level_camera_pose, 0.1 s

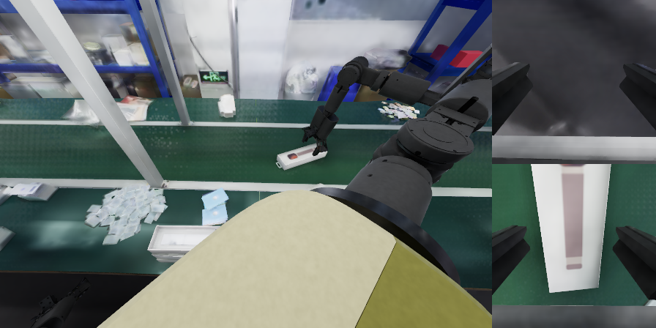R 299 544 583, -4 99 11, -35 -12 93, 75. L -656 782 62, -48 69 54, 72 -3 69, 78. Base. Head -42 49. Camera 609, 0 75 66, 100 0 0
R575636396496599511465488593075 L336696265452569554572497569078 B500500500 E500500

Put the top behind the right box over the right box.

R573637395495599511464488593078 E500499
